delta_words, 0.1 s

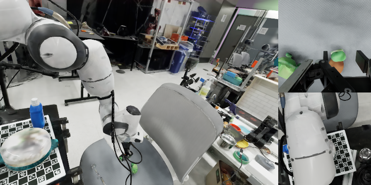R 51 718 499, -2 100 -1, -67 -1 74, 54. Camera 657, 11 49 87, 98 -22 0

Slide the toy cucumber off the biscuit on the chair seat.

R right 8 down 18 away 2 ccw 2 tipright 1 close 1
